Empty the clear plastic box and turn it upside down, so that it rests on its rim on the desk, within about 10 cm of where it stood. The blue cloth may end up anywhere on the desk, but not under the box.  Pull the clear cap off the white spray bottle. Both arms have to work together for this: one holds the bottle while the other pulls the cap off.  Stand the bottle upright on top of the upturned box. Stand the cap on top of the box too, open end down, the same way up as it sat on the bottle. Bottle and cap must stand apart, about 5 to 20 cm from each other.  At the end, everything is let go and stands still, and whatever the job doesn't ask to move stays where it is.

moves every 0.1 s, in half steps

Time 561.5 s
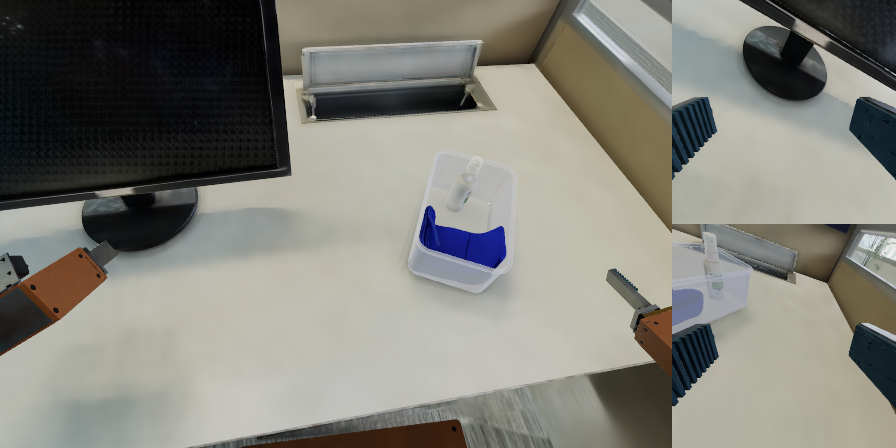C556 R617606309487534593593471523088e654590169 L422609303490564577584464541088e448605184

R488496513494502501500
R477488527488504501500
R453474553477506503491
R435470569469508504491
R421454585467510506488
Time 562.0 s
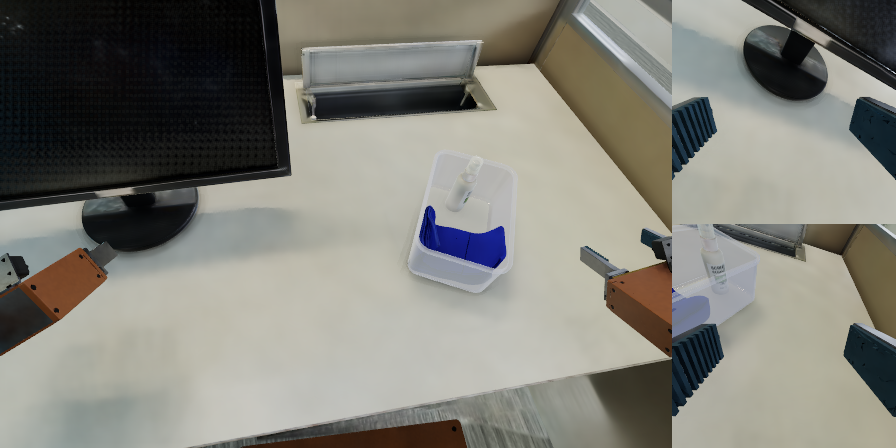C556 R609605317492552585594477524081e640601188 L422609303490564576584464541088e448605184

R415454588463512508491
R408450592463512508491
R407454589459512507494
R405458585455512509495
R403460583453512508500
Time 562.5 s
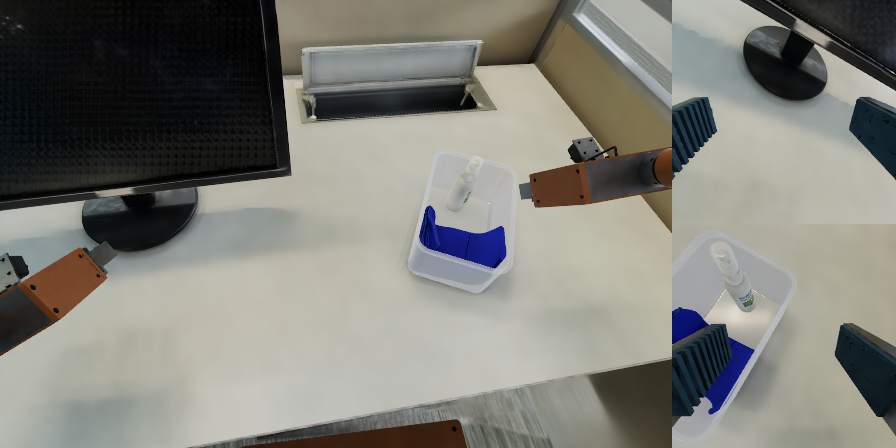C556 R585598340498585552598491517069e601593248 L422609303490564577584464541088e448605184

R408464577455510507500
R413466572457510507500
R435474551467508506500
R455478537477504503500
R478490517488502503500
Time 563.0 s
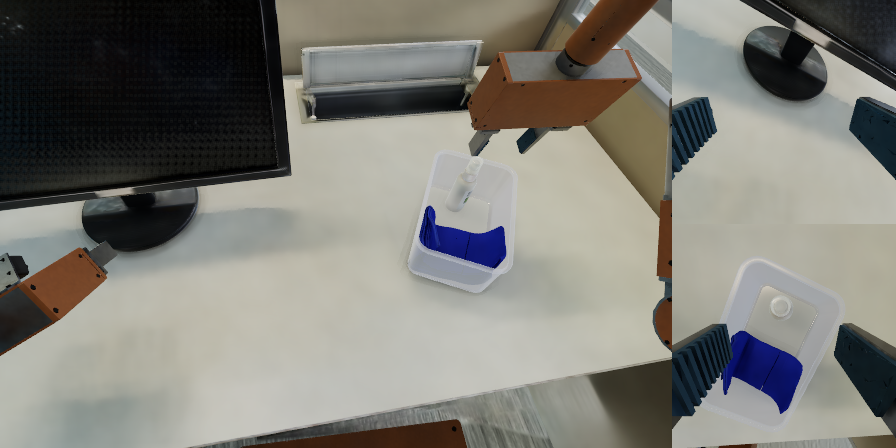C556 R569593353499597524599499511068e587570275 L422609303490564577584464541088e448605184

R493490507
R500496502
hold
R498498502
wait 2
R499518510502500500495
R498536520502500500495
R497568524498500500493
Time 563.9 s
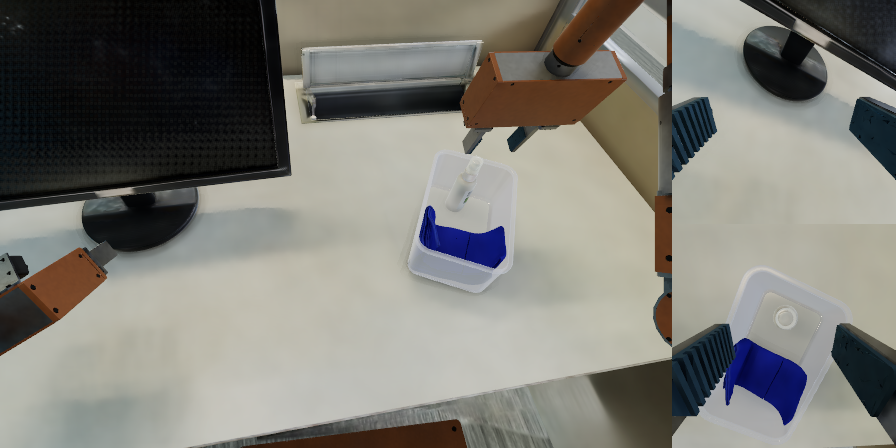C556 R568598356498597524599500511064e587570275 L422609303490564577584464541088e448605184

R497590528498500500494
R500598514
R502594500
R500576496
R500558496
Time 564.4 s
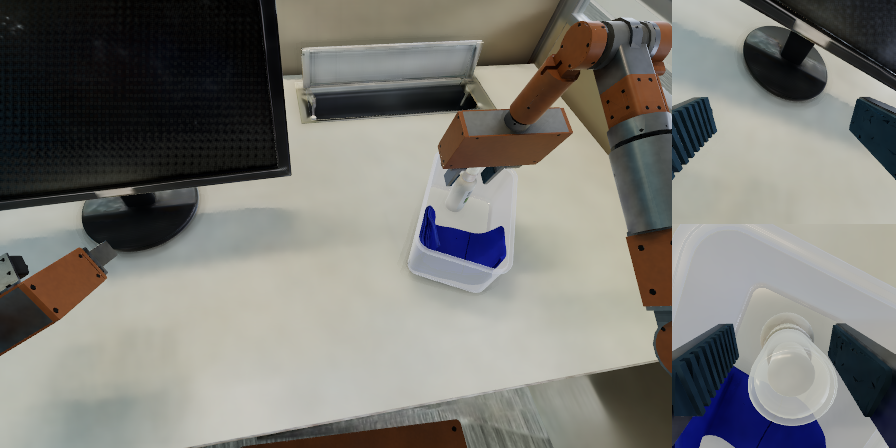C556 R567621359498597523599500511060e589575271 L422609303490564577584464541088e448605184

R500530498500500500466
R500510498500500500466
R500500500500500500475
R500500500500500500487
R500500500500500500491
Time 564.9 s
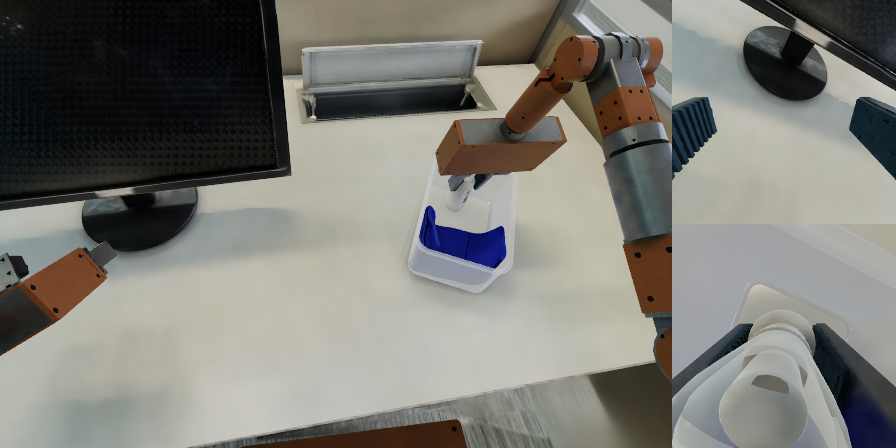C556 R568623359498597523599500511035e589576270 L422609303490564577584464541088e448605184

R500500500500500500491
R500500502500500500491
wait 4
R500480500
R500460500
R500424502
R500398502
R507384507
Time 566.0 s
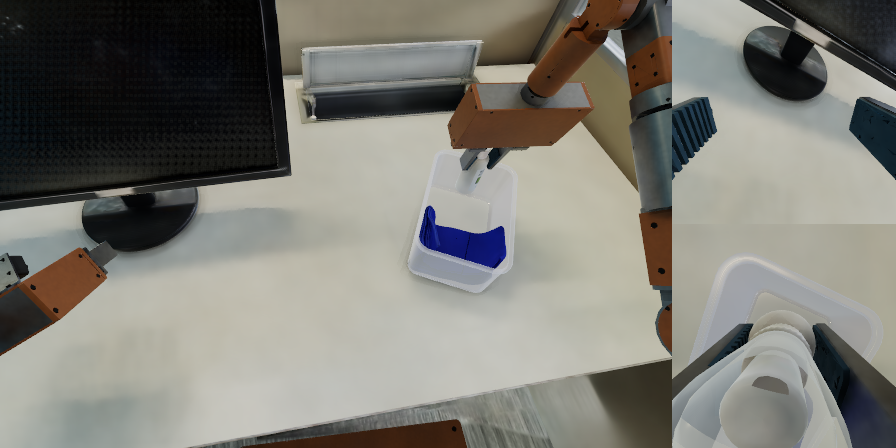C556 R568609359498597522599500510035e588572274 L422609303490564577584464541088e448605184

R517380510
R562422524
R603464535
R621490535
R620496537
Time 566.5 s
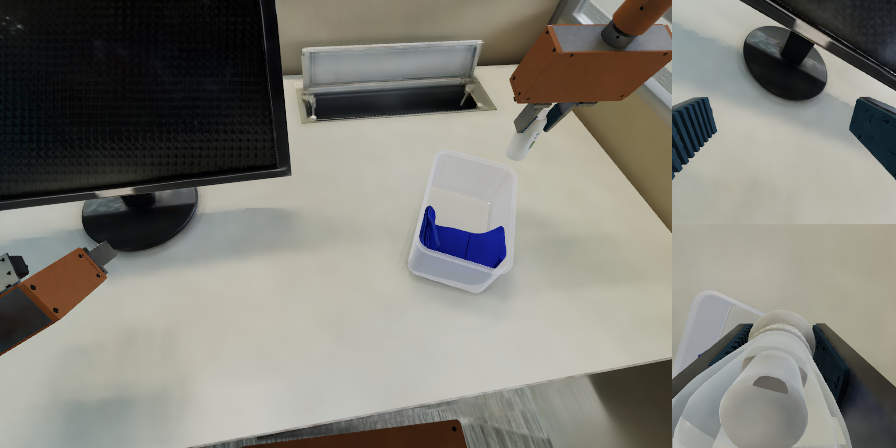C556 R589592365498597523599500511035e600565284 L422609303490564577584464541088e448605184

R622498537
R625500535
R625502535
R623502535
R611530532
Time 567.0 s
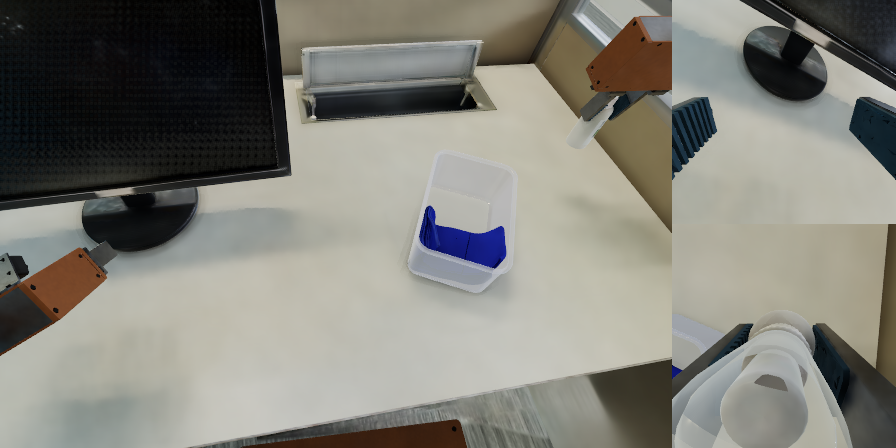C556 R617592374498597523599500511035e617562290 L422609303490564577584464541088e448605184

R599558528
R559594513
R524614503
R505606495
R500586496
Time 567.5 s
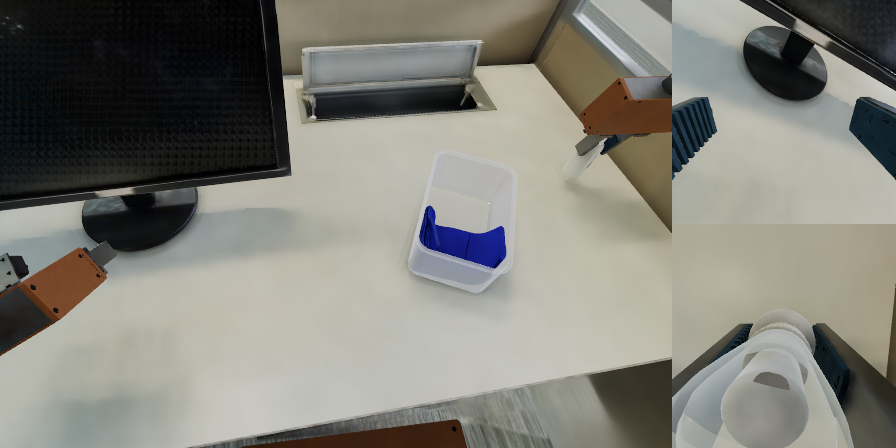C556 R631617378498597523599499511035e626568286 L422609303490564577584464541088e448605184

R500558498
R500536498
R500516498
R500504498
hold
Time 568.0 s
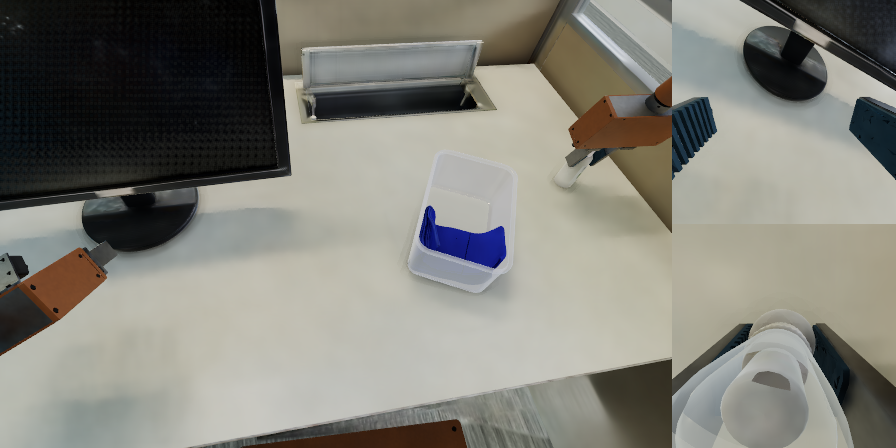C556 R631623378498597523599500511035e626570284 L422609303490564577584464541088e448605184

hold
hold
R500500500500500500524
R500500500500500500524
R500502500500500500516
hold
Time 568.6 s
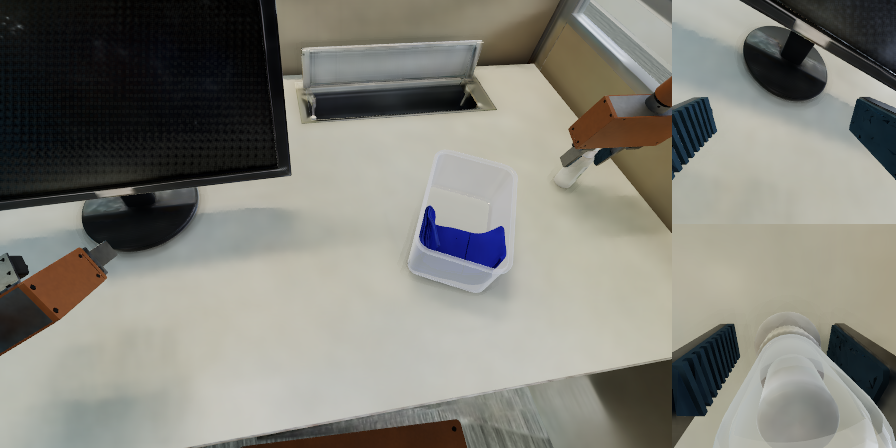C556 R631623378498597523599500511059e626570284 L422609303490564577584464541088e448605184

hold
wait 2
R500476498
R500454496
R500416496
R501388492
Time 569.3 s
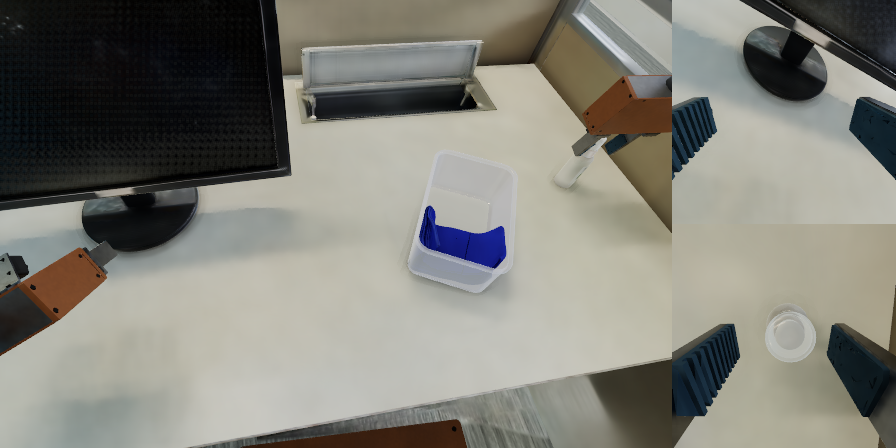C556 R631614376497598522599500511059e626568286 L422609303490564577584464541088e448605184

R475394477502502504500
R447410457499504508500
R415456437497506510492
R396492429499508512492
R387508422496508514490
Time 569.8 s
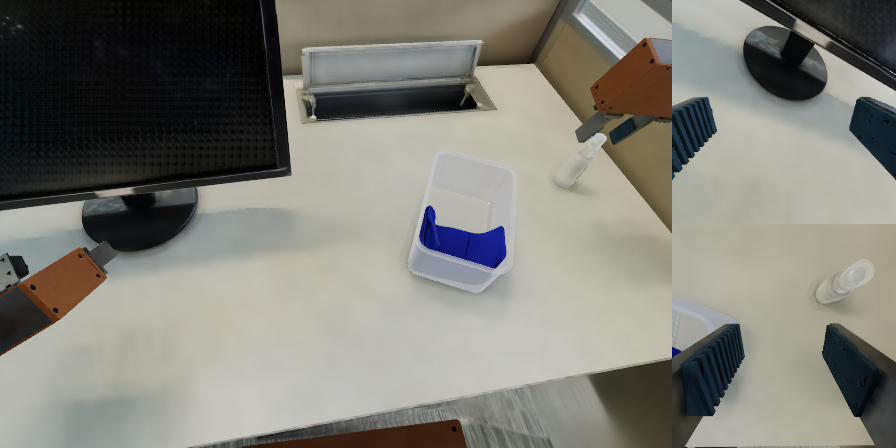C556 R612596362490597521600509504051e615571283 L422609303490564577584464541088e448605184

R389506422496508516493
R387506422496506516491
R387506422496506516493
R389504422494508513491
R389504422494508513494
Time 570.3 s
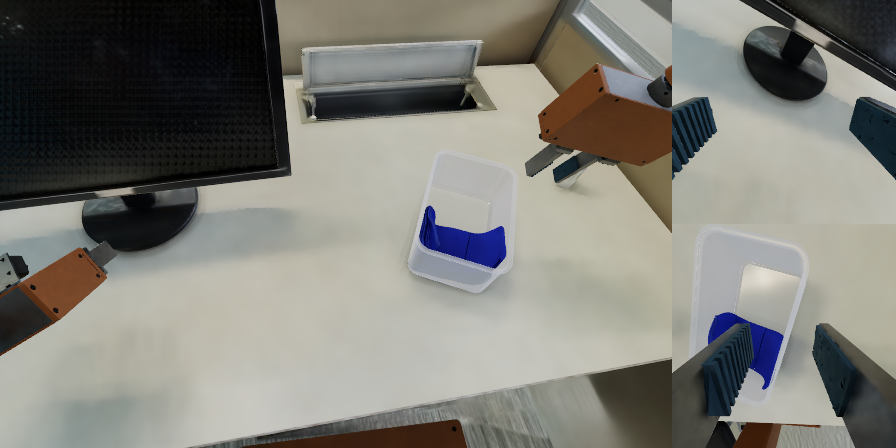C556 R586597343480596519598521497040e599578271 L422609303490564577584464541088e448605184

R387504422496506516491
R387506420496506516493
R392516428496506514492
R397528437497506512494
R433540468497504508500
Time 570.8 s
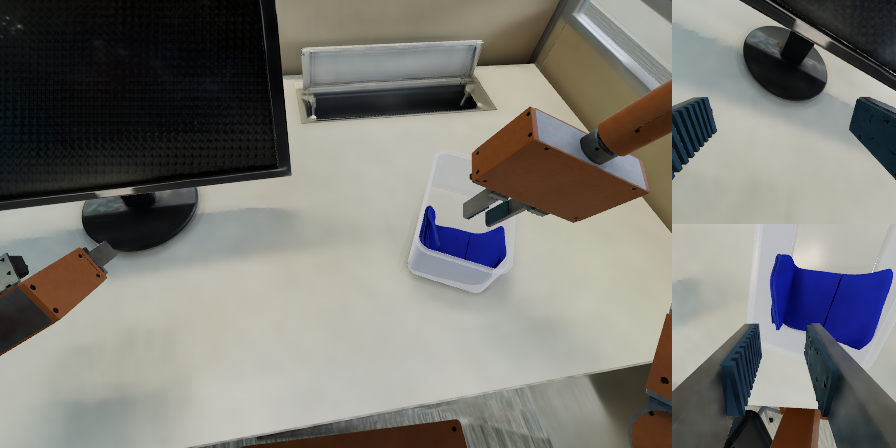C556 R556601324468593517594534490028e580583253 L422609303490564577584464541088e448605184

R468548494
R490528503
R496508498
hold
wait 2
R491520507
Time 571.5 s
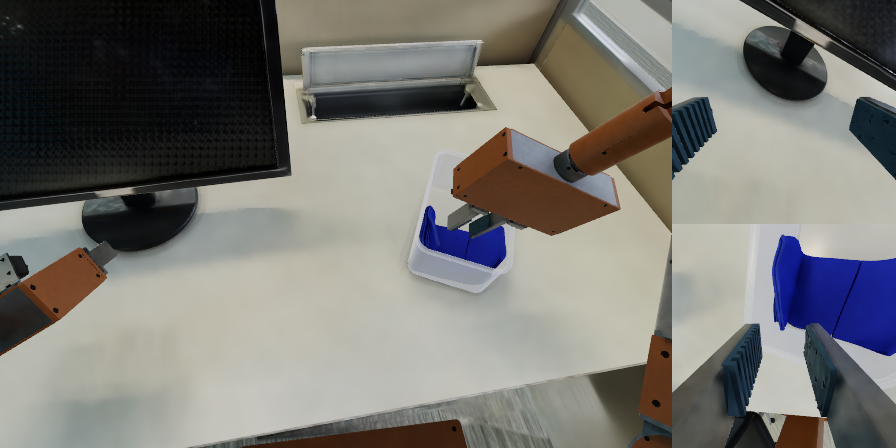C556 R554606323468593517593534489028e579585249 L422609303490564577584464541088e448605184

R480540514
R476556513
R476562513
R481554508
R485542504
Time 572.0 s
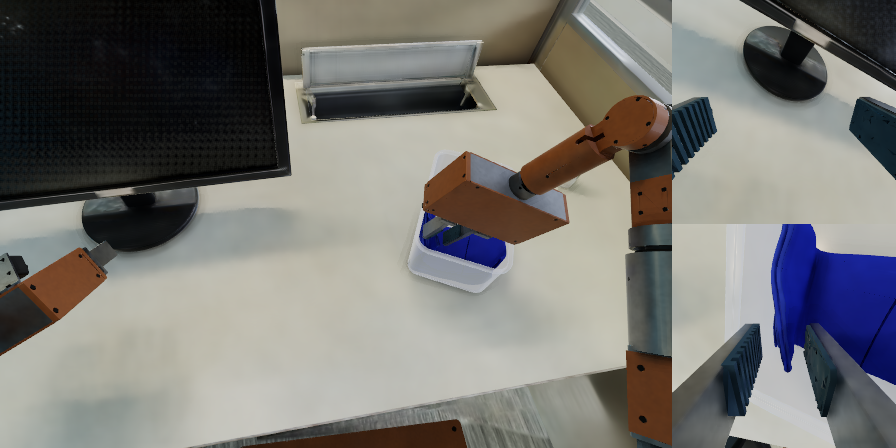C556 R548620328468593517593534489028e579586245 L422609303490564577584464541088e448605184

R492522503500500500473
R498506500500500500473
R500500500500500500482
R500500500500498500484
R500500500500498500484
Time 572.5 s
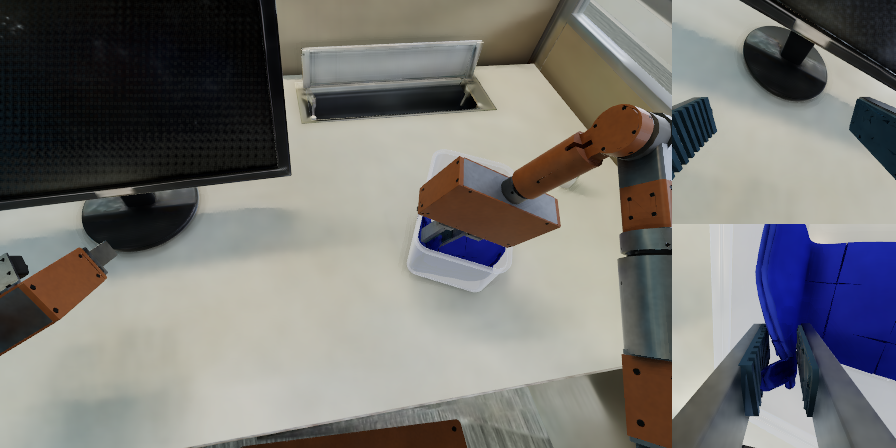C556 R547622328468593517593534489017e579587245 L422609303490564577584464541088e448605184

R500500500500500500484
hold
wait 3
R502478498
R504454498
R508416501
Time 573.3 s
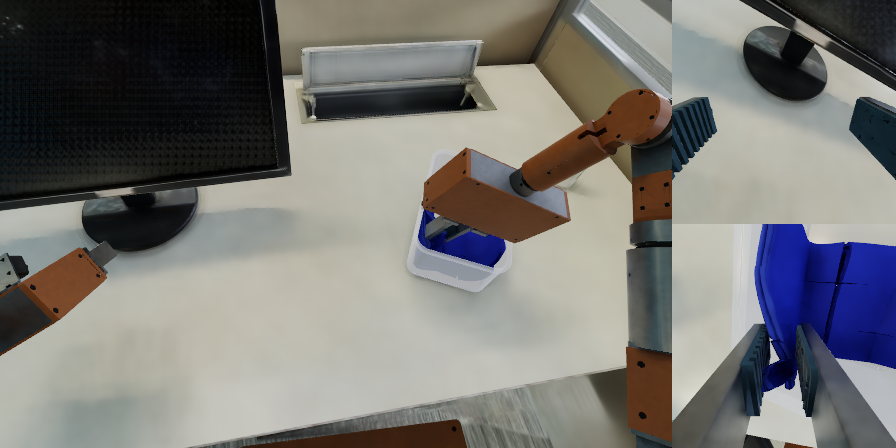C556 R548615327468593516593534489017e578585248 L422609303490564577584464541088e448605184

R512388499
R514372502
R514368500
R516366504
R517366506e504436583
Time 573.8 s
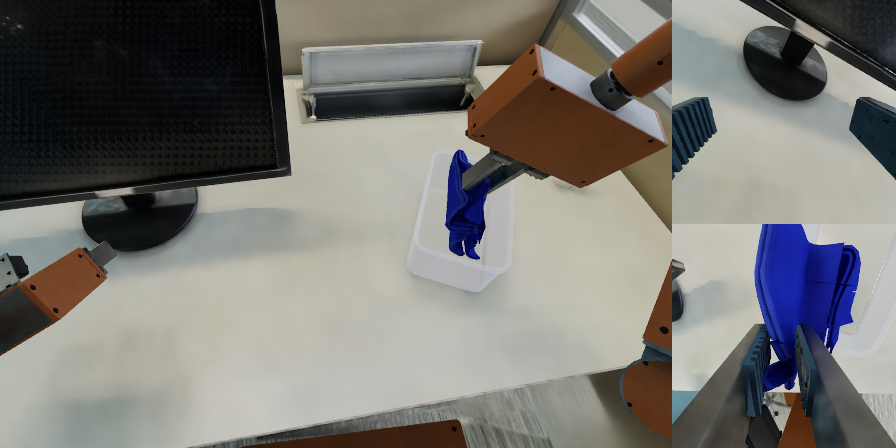C556 R552582326468593516593534489016e577574263 L422609303490564577584464541088e448605184

R539392541509502491490e526444584
R565422576518504484490
R577462594520504482490
R582492605521504480490
R586504607521506480490
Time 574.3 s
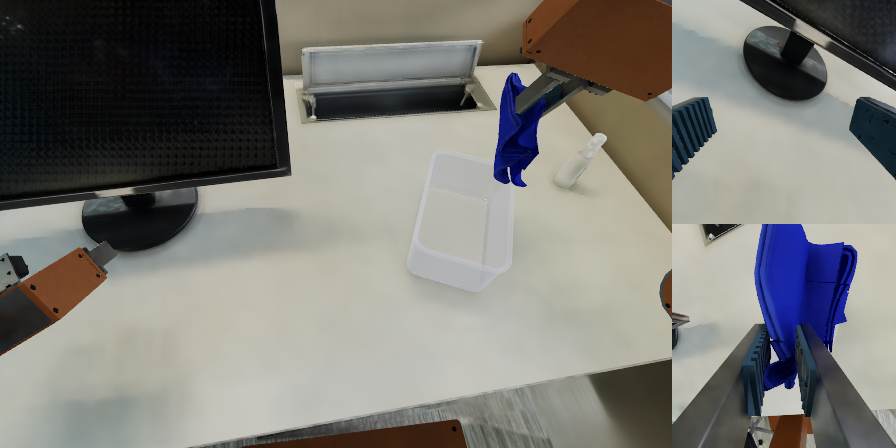C556 R567569345480593530597523491016e586565279 L422609303490564577584464541088e448605184

R584504607521506480490
R584504605521504480490
R584504605521504480490
R582520603519506480490
R581534598519506480490
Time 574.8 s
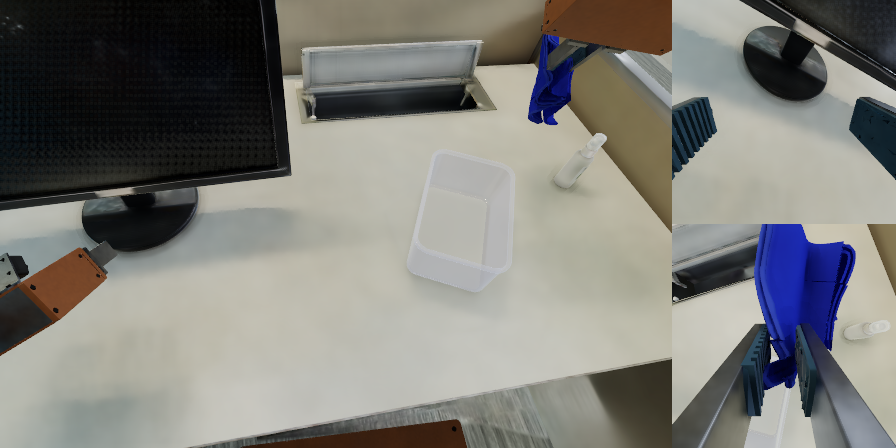C556 R591572377500586551599506490016e600565285 L422609303490564577584464541088e448605184

R558572572514504486490
R537608547507502491490
R512628520
R496628503
R475610503
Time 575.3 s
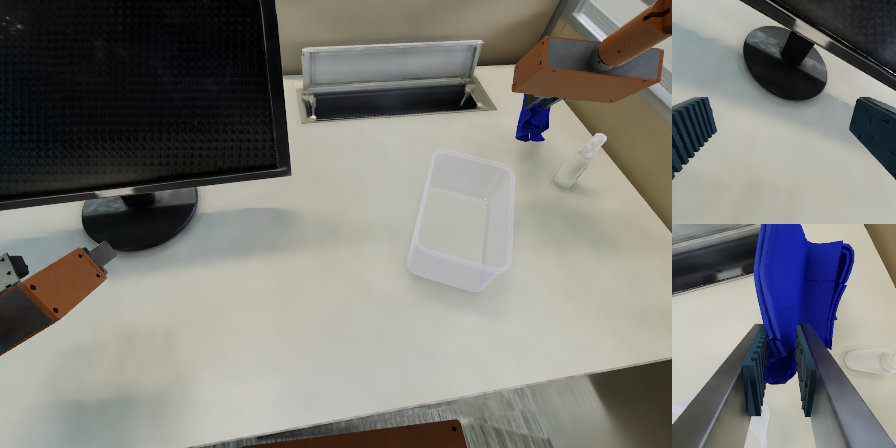C556 R597597386506583556599500489016e606575278 L422609303490564577584464541088e448605184

R459592507
R448578512
R448570514
R454556511
R465542510
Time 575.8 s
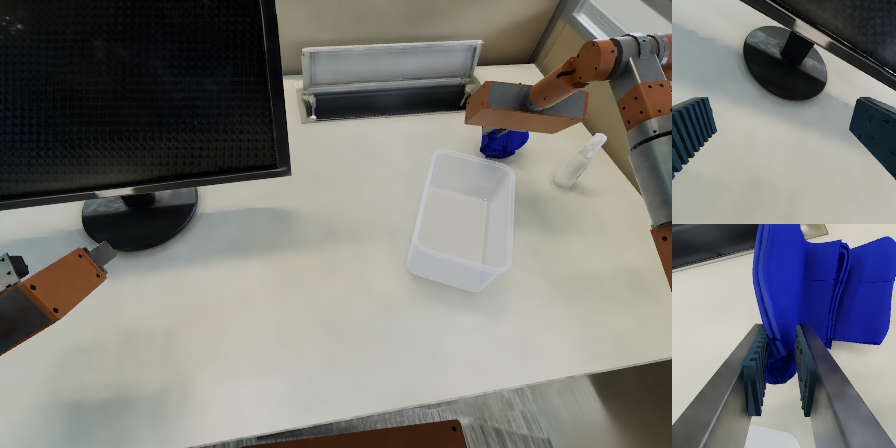C556 R585617390507583556599499489016e601576275 L422609303490564577584464541088e448605184

R481522506
R494506499
R498504498
hold
hold
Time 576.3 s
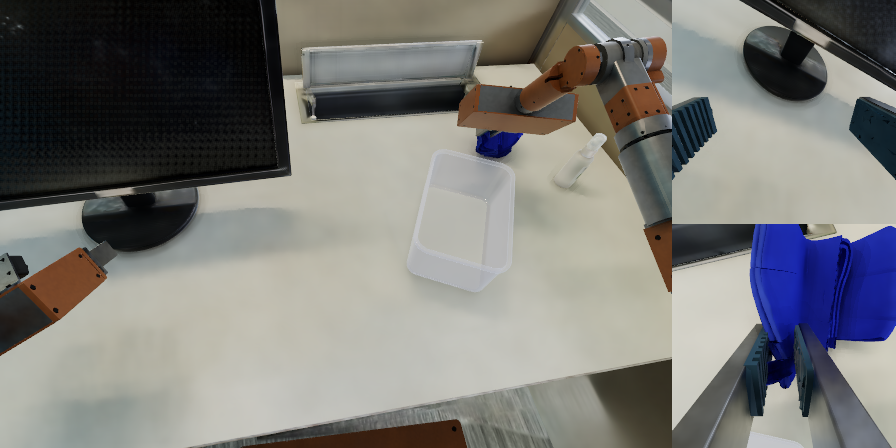C556 R583618391507582556599499490014e600575276 L422609303490564577584464541088e448605184

hold
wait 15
R500502498500500500528 L514494502499500512492
R500502498500500500528 L528486503499500522492
R500502498500502500521 L558474507499500540477
R500500500500502500509 L574466505497500556480
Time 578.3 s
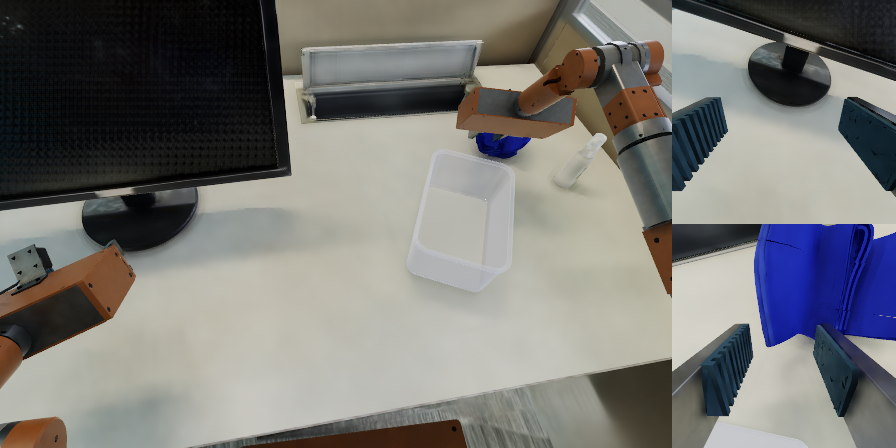C556 R583619390507583555599500489040e600576275 L426605304477561576589481542074e459604184

R499488494 L605468515493516558469
R500478486 L618472522489528561477
R497462475 L619484535480548548479
R494448467502498500500 L618500543472564533488
R496448447507482507500 L603500549469572522491
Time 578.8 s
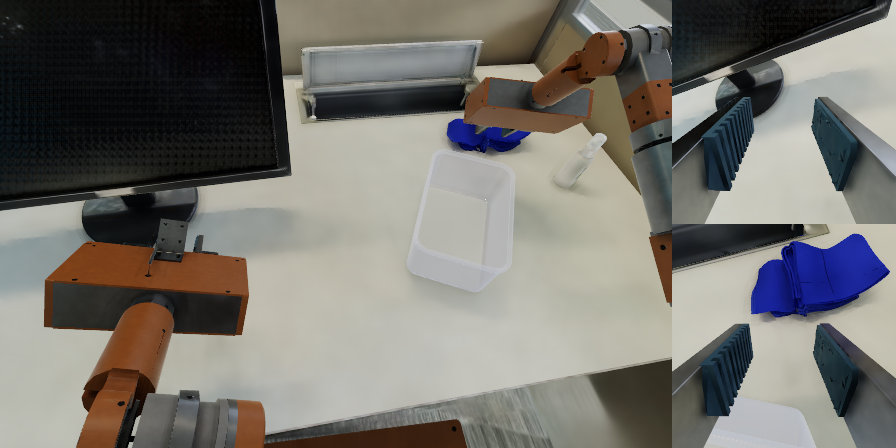C556 R581610383503583556600501492040e600579271 L459601311481562576595531499037e467602194

R500452432510468513500 L599508548464576514495
R511472425514458518508 L590506553467576508500
R513486425518448520508 L588508555467576506500
R521498424518446520509 L590508555473576507500
R521498424518446520505 L594508558479578506500
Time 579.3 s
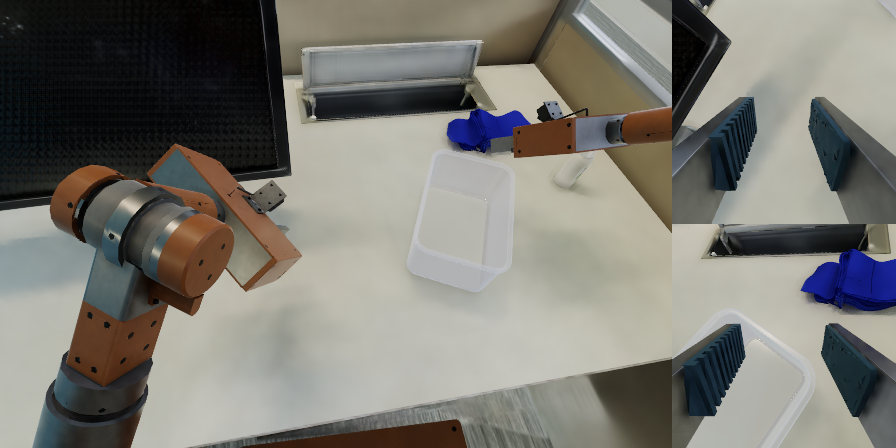C556 R582603364461570559590517539052e616594254 L487606323525583550563525427034e453596228

R523504424517446522506 L598512556492580503500
R523508424517446522500 L602508559504578500500
R525518425518446520505 L602510555521574494500
R525524426517444522500 L603510551534570486500
R529540431515448522500 L599512546543564481500
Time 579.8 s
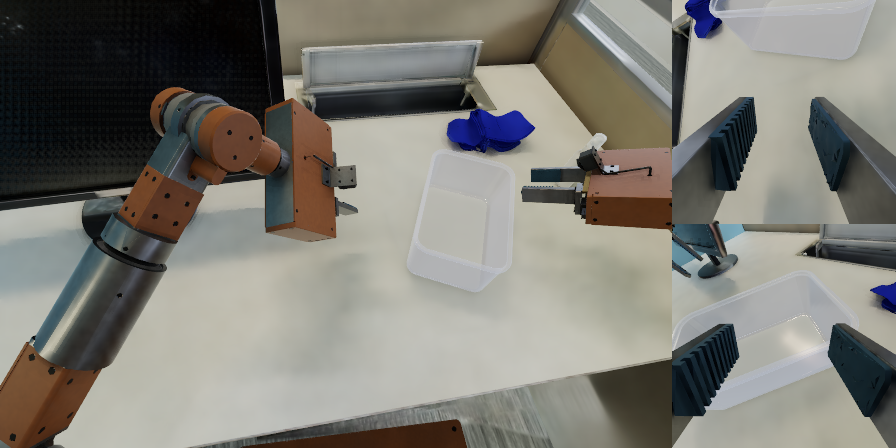C556 R586606343420548537552522583060e634598243 L515609338559573533502539408034e446586247

R532550435516452520500 L597510546549560478500
R524558451510464513500 L584518538545552479500
R518560470505476509500 L573528533538544483500
R508546487502488504500 L540538519521524491500
R502532498 L511542507506506497500
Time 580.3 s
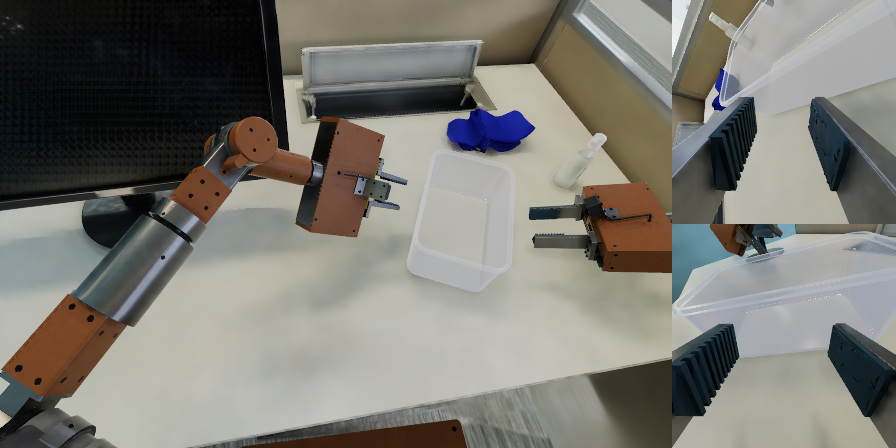C556 R591619333409537518527520594060e641597244 L533616345581553527479568430034e446582252

R500516500e509500495 L502526500
R498506500e509500495 L500506500
R500504498
hold
hold
R488512503 L514514504
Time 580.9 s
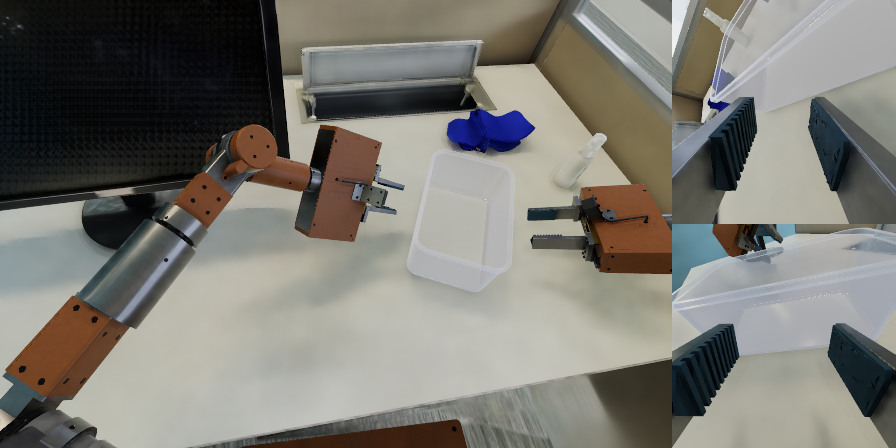C556 R591621334409537519527519594060e642597244 L533619346580553527479568430034e447581252

R475524507 L527528507
R462532512 L541542509
R456536517 L553548512
R460522511 L546528504
R469506508 L535508496
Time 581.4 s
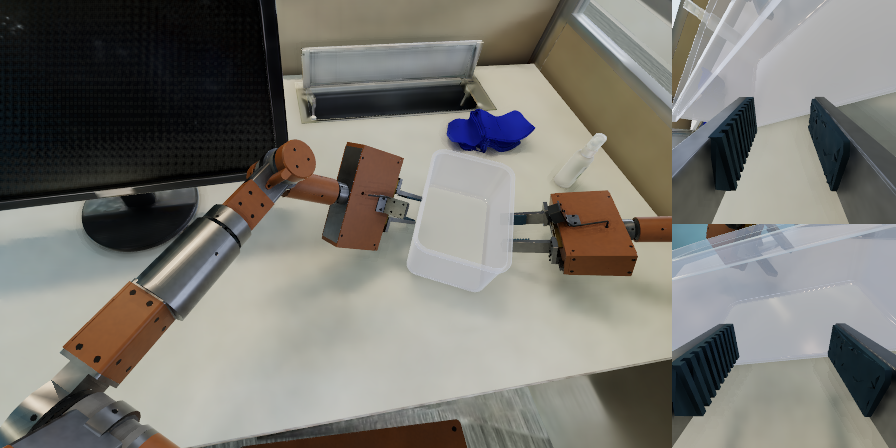C556 R582628337409538519528520594060e637597246 L543627348581553527479568430034e455578255

R483502504 L519502496
R494500501 L506500499
hold
hold
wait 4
R499478494489494511500 L504478486482500496500
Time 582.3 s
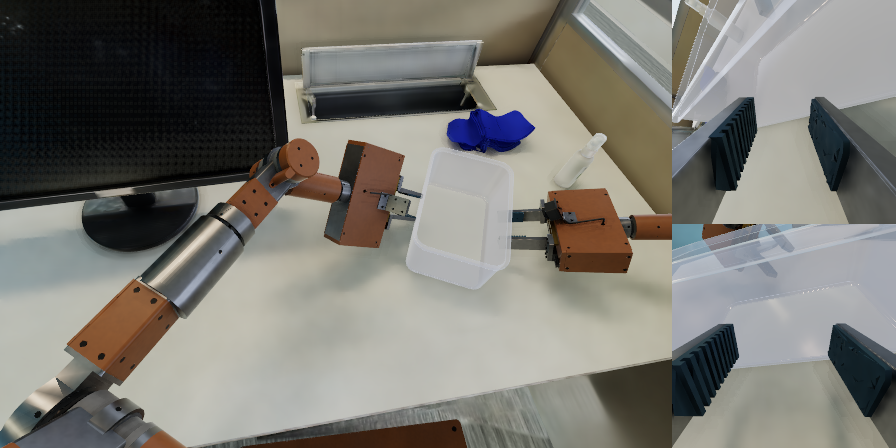C556 R581628338410538520529520594060e636597246 L544627349580553528479568430034e456578255

R501456490475490521500 L503456474466500494500
R503448494471490521500 L503444474465500490500
R502446496473490521500 L503442476465498488500
R501450494471492521500 L503450476465496486500
R501456494470492518500 L503456476465496486500
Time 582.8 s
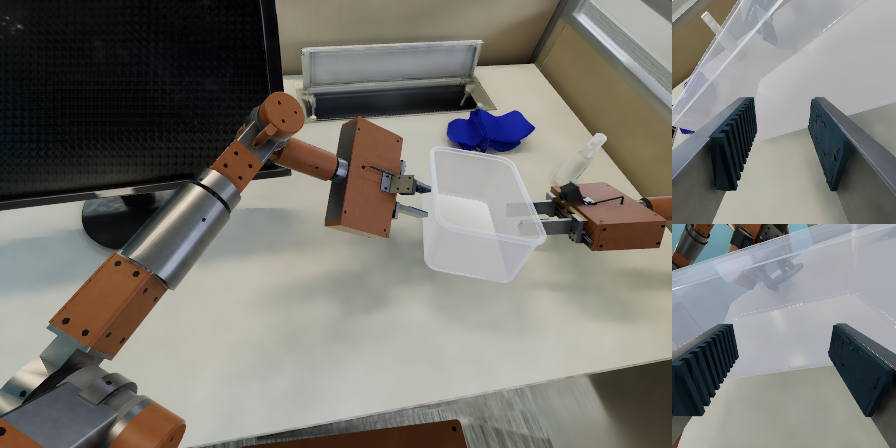C556 R582615335402521502513551585061e638591257 L544614341585551510488539409034e455574259

R500464496470492514500 L503466478465494486500
R500470496470494514500 L505470478468492484500
R498474496470496513500 L505476478466492482500
R498478496469496510500 L505478478466492482500
R498480496469496510500 L504478480466490482500
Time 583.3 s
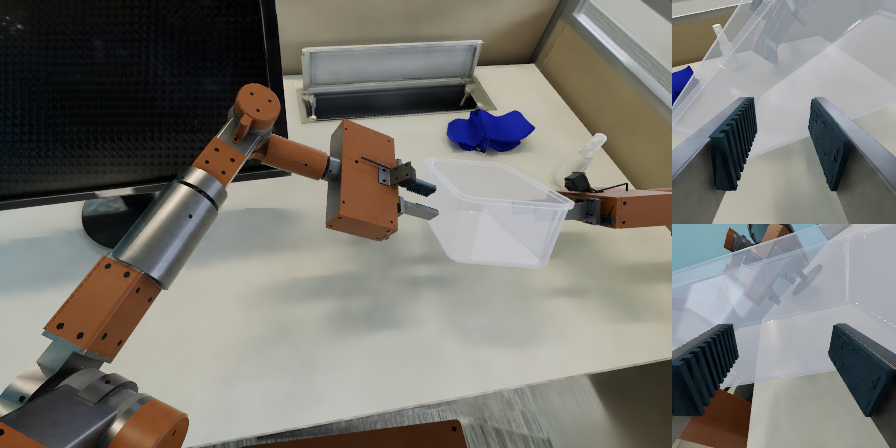C556 R582608333401508493502575566061e638587264 L545607335592539503499510400034e455575258

R498480498467498508500 L504482480468490482500
R498484498467498506500 L504484482468488482500
R498486498467498504500 L504486482468488482500
R498488500466500502500 L504490484468488482500
R498490500466500502500 L505490489466488482500
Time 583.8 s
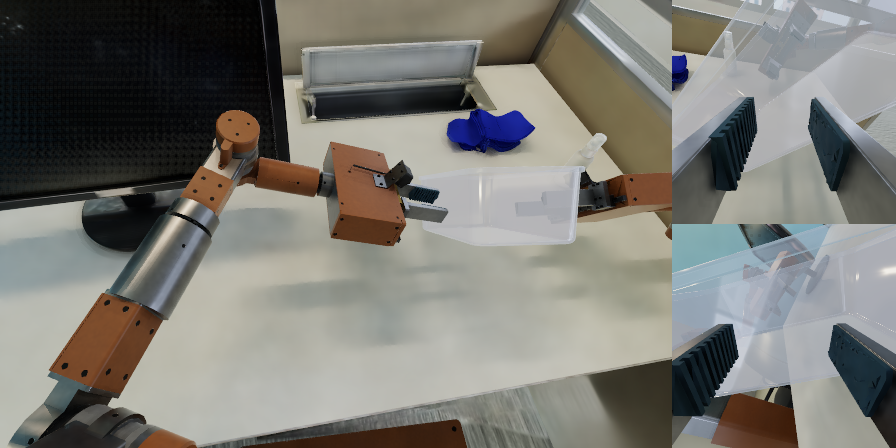C556 R582604333400502491497590543061e637586266 L545604331597525504509481402034e457580252

R500494500466500502500 L505492491466490484500
R500494502466500500500 L503494492468490484500
R498496504464500498500 L503498494467490486500
R497498506464500496500 L504500497465490486500
R499500508464500496500 L504498500463490485500
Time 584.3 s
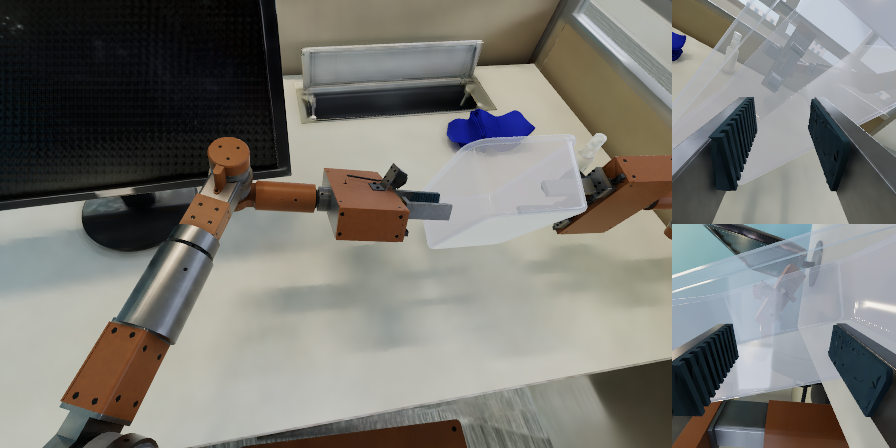C556 R582603334400499491499600507061e637585267 L546602330599512508514447416034e459584247

R499500508463502493500 L502500502463492487500
R499500510463502493500 L503500504463492487500
R499500508463502493500 L503498506465492488500
R499500510463502493500 L503500506465494488500
R497500510463502493500 L503500508463496489500
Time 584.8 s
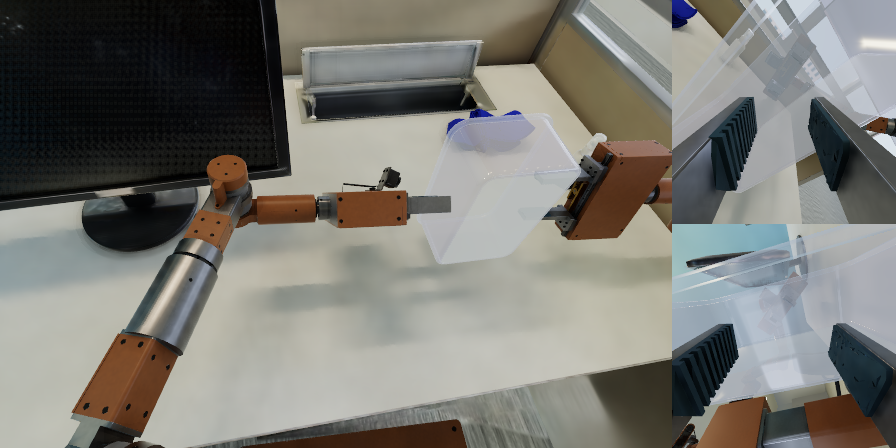C556 R582603336400503493505596471061e637585267 L546603331599504513511420441034e462584246

R497500510463504491500 L503498510463496489500
R499500510465506492500 L503498510463494489500
R499500508463506491500 L501498510463494489500
R499500508463506491500 L501498510463494489500
R499502508465506492500 L501500510463494491500
